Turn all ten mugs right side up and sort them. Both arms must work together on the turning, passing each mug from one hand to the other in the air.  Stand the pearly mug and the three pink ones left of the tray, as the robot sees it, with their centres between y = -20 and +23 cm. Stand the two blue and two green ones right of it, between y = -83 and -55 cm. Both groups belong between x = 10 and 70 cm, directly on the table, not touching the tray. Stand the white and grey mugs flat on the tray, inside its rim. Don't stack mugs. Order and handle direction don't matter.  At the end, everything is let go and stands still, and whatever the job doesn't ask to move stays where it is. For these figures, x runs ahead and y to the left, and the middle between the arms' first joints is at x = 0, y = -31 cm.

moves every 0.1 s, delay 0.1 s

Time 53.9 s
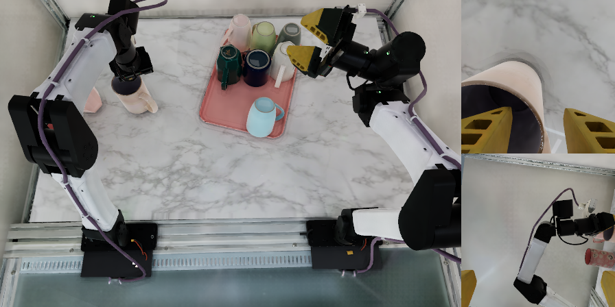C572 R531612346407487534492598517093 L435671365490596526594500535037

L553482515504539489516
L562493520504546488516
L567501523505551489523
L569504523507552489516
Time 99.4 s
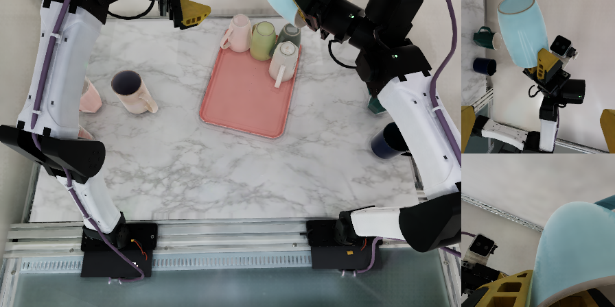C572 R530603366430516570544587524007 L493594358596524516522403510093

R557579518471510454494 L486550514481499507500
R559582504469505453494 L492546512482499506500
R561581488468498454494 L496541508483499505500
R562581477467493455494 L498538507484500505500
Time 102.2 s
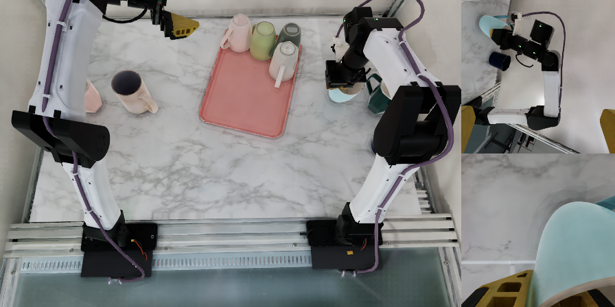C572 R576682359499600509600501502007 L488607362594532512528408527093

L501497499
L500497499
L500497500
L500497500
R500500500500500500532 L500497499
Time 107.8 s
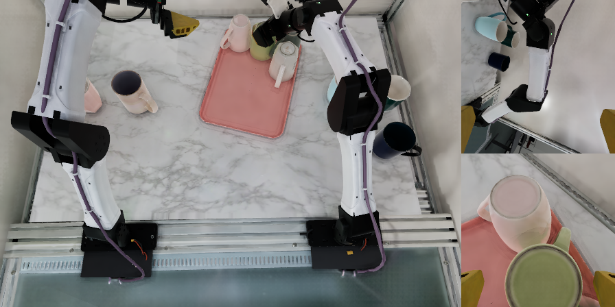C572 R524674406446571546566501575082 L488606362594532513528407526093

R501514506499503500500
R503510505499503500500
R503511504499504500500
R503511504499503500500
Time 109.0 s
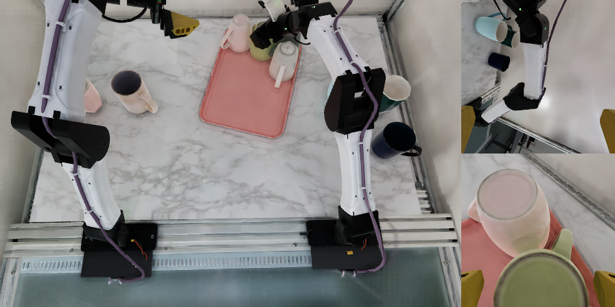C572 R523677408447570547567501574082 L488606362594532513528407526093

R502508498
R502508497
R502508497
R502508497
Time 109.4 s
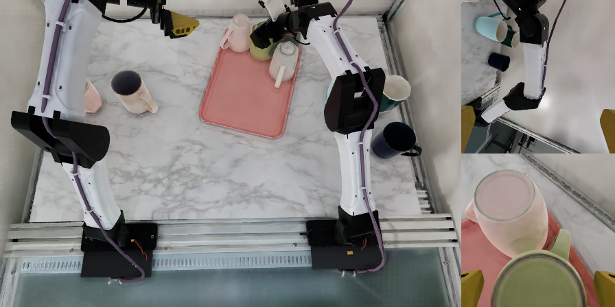C572 R524677409447570548568500574082 L488606362594532513528407526093

R502507496497500499500
R502507496497500499500
R502507496497500499500
R502509495497500499500
R502511493497500499500
R502510493497500499500
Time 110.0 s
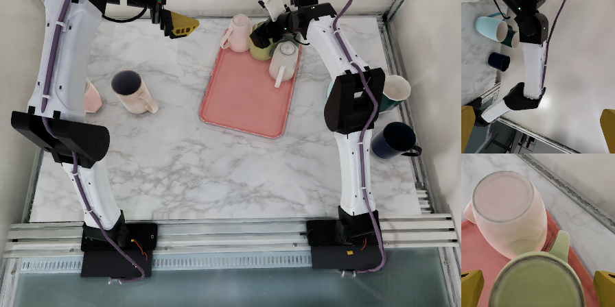C572 R523677409447569549567499574082 L488606362594532513528408526093

R502509492496500500500
R502508490494500500460 L499493498502500499486
R502508489494500500460 L499486495505500499486
R501507488493500500460 L499477491510498497479
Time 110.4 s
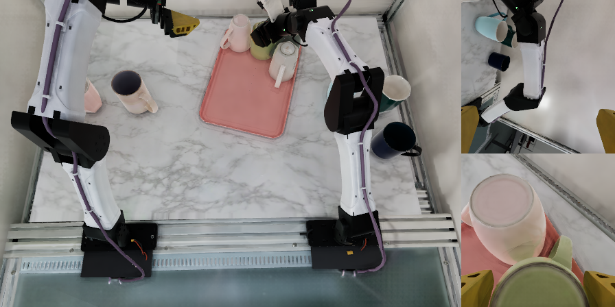C572 R523678410447568550567497574067 L488606362594532513528408526083

R502508488493500500460 L499468488514497496486
R502508489493500500460 L499471489516495495478
R502508488493500500490 L500477497518493494485
R501492486494501500490 L504498504514492494479
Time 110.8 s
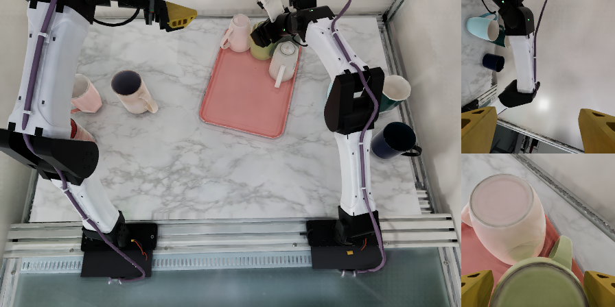C572 R523678410447568551567497574067 L486598356594528518524405519056

R501476483495501500490 L507510511512491493486
R497433469498501504490 L509517514511490493492
R495391455502502507490 L508516513511489493500
R492350438504503520490 L507510511513488493500
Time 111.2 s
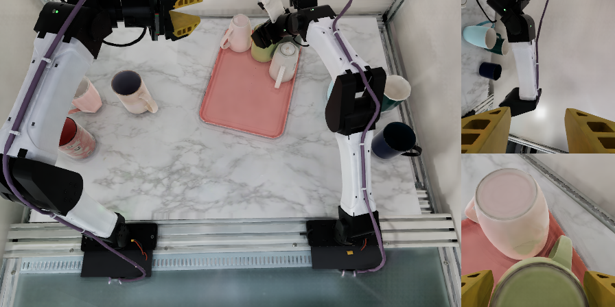C572 R523677406448571547568501573067 L487605354594523526519403518039

R487310431510504531490 L506505508514488492500
R487303436514506544490 L506503507515488492500
R487314441515507552490 L505503506515488492500
R488345447513507556490 L505503506515487492500
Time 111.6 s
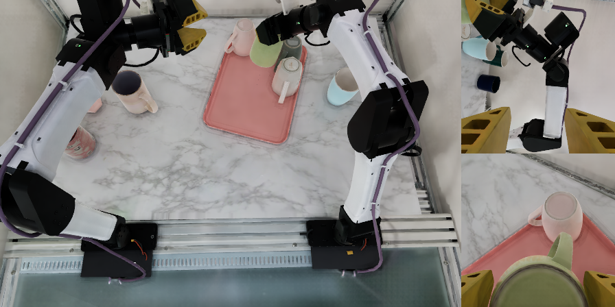C572 R524649384440567544574524563067 L489612354592518535514402515039

R491367455512507557490 L504504505515487492500
R496377460513509558490 L504503504515487492500
R498372459516510559490 L503503503514487492500
R499366457520510560490 L503504503513487493500
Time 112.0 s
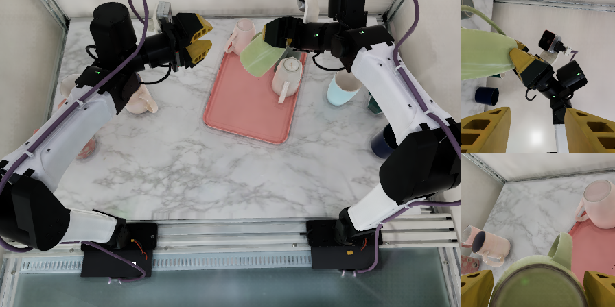C572 R524639368427547549567564537067 L491619352589512544509401509039

R500360453523511561490 L504505503512488493500
R503370448522513562490 L507503503511490494500
R505382443519514563490 L510500501510491495500
R503401449516514557490 L511497501509493495500
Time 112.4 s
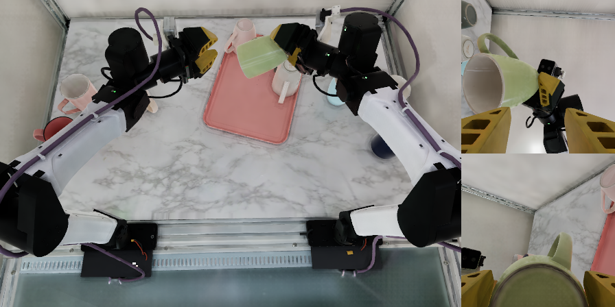C572 R526633359425525562542589515067 L494625351586508551506400506039

R500414457516513550490 L510498501507495496500
R499417472519509538490 L505499502505496497500
R500413487524505527490 L502501504504496497500
R504402494530504520490 L501502504503497498500
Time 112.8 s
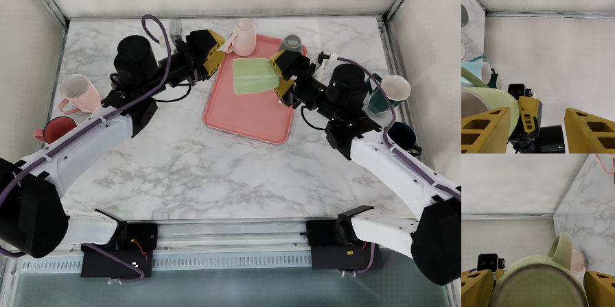C572 R524641348430516569514599492067 L497624350585505553504400502039

R503399494534502516490 L501503504503497498500
R502402492534501514490 L501503503503497498500
R501404491534500512490 L500503503503497498500
R501406490534499511490 L500503503503498498500
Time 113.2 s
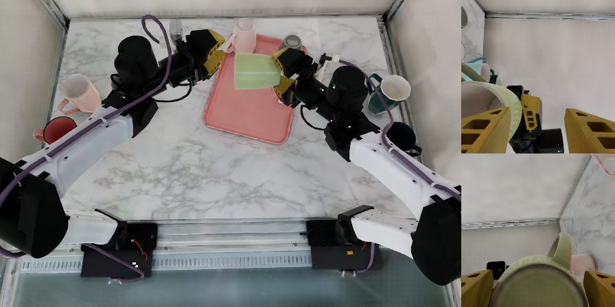C572 R524639349432513572509599490067 L497624350584504554504400502039

R500407490533499511490 L500502503503498498500
R500409490533499511490 L500499503503499499500
R501414491531499510490 L501500503
R501425493527500509490 L501503503
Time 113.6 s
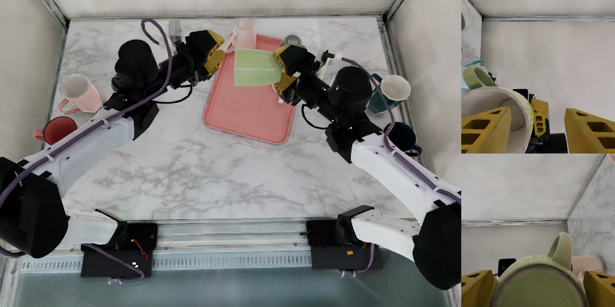C572 R524633348431506572506600498067 L497623350583501555502400499039

R502442496522500507490 L501504502
R501463497516500505490 L501503501
R501479498510500503490
R500487499507500502490
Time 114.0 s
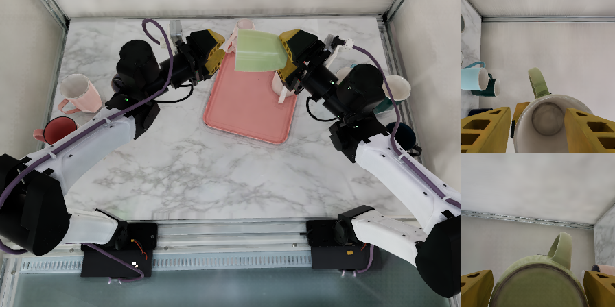C572 R524619347431490572500599514067 L497624351583501555502400499039

R500491500505500501490
R500494500504500501490
R500498500
hold
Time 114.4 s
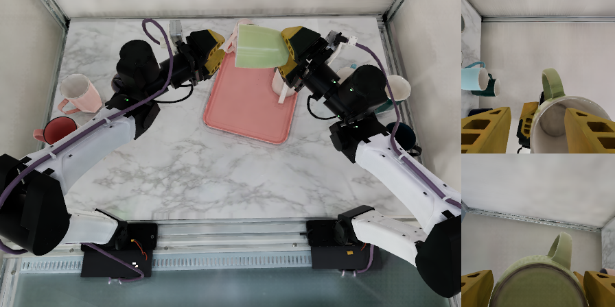C572 R524615346432485571498598519067 L497624351583501555502400499039

R500504502
R499506502
R499506502
R499506502
R499506502
R499506502
R500505501
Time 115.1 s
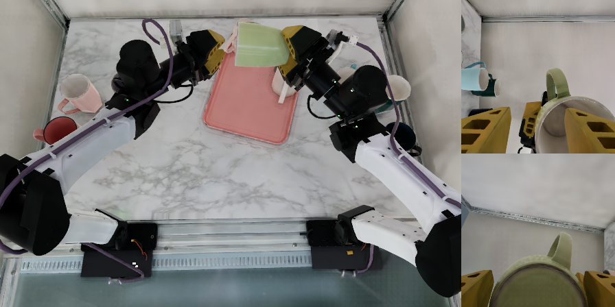C572 R524615346432484571498598520067 L497624351583501555502400499039

R500504501
R500503500
R500503500
R500503500 L509499500500499500500
R500503500 L518498500501497499500
R500503500 L528498498
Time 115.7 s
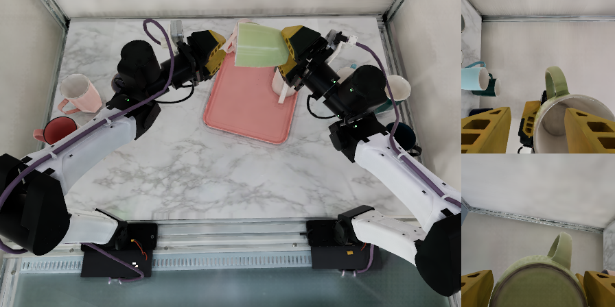C572 R524615346432484571498598520067 L499625350584502555503400499039

R500503500 L532495499502497499500
R500503500 L525490500503498498500
R498502498 L523491498503500499500
R498502498 L510491501503499499500
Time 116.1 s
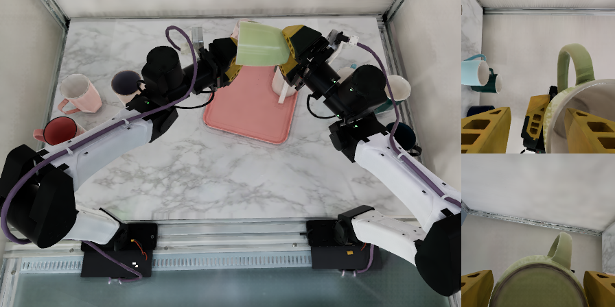C572 R525615347433484573499598520067 L509627349584504555504400500039

R497502498 L506491501503499498500
R498502498 L505491499
R498501498 L505492498
R498501498 L506492498502501498461
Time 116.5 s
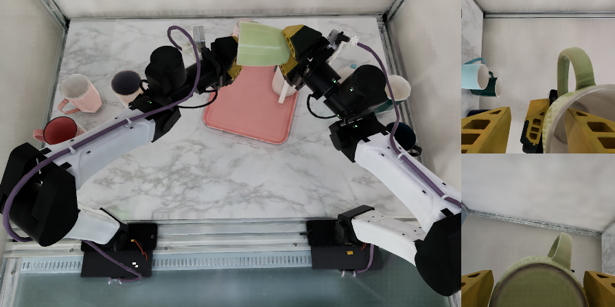C572 R525615347433484573499598520067 L509627349583504556504400500039

R498501498 L506492498502501498461
R498497498 L505497497501501500484
R497497497 L504498498500501500488
R497497497 L504498498500501500488
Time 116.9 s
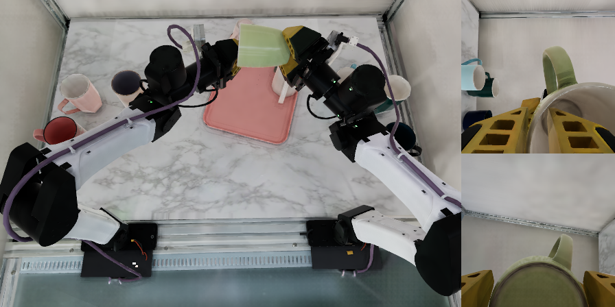C572 R526617348433486573500598519067 L510626349583502556503400498013

R497497497 L504498498500501500488
R497497497501498501522 L504498498
R497497497501498501522 L504498498
R497497497501498501520 L504498498
L499494500
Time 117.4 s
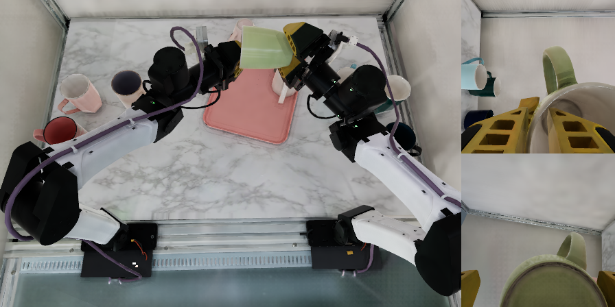C572 R525616347432484572498598520088 L511627349583503556504400499013

L497494501
L497495501
R506495491502499499500 L490488497502501498490
R512488481504497499500 L482481493504502497490
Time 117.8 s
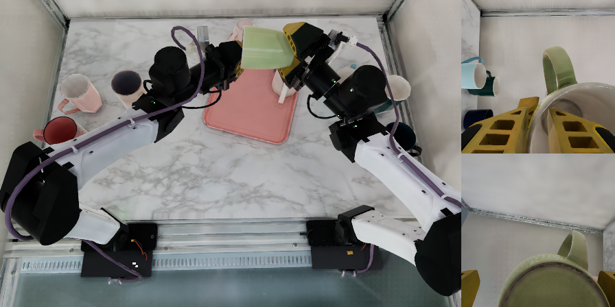C572 R525615347432484572498598520088 L512626349583503556504400499013

R531496479503499491500 L481495494504503503490
R550505481501504483500 L479510496504502509490
R568518495500512470500 L495529491509502522490
R574532506498518459500 L512544483513504532490
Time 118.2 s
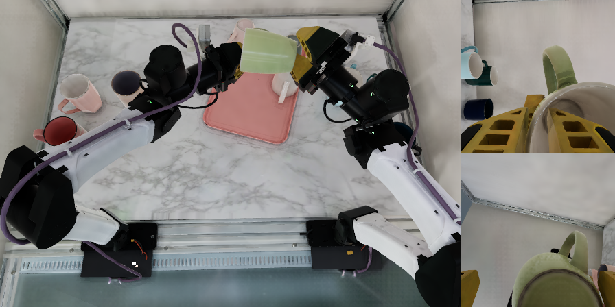C572 R533611341430484569504596526088 L512625345587503549507400494013

R576541513495521453500 L532547469518509539490
R580547515492522450500 L547538460523515541490
R584547511492523449500 L554529461526518541490
R587543506493524448500 L551526466528517540490
